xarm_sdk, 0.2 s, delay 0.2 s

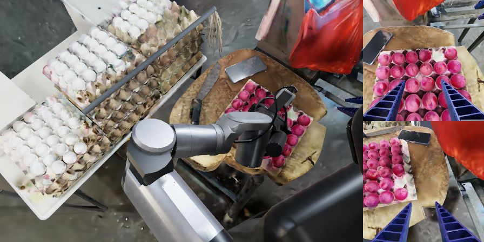R 227 -401 260, 68 18 -71, 26 -97 0, 44. L 304 -172 251, 28 -71 -64, -93 -37 0, 68. Camera 128 256 984, 36 -18 -91, -44 -90 0
right.set_servo_cartesian([227.4, -401.0, 260.0, -179.7, -45.1, 14.6])
right.set_gripper_position(364)
left.set_servo_cartesian([303.8, -172.4, 251.1, -179.9, -50.0, -68.6])
left.set_gripper_position(562)

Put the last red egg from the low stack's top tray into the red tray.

right.set_gripper_position(362)
left.set_servo_cartesian([300.2, -174.5, 253.8, -180.4, -50.2, -68.5])
left.set_gripper_position(574)
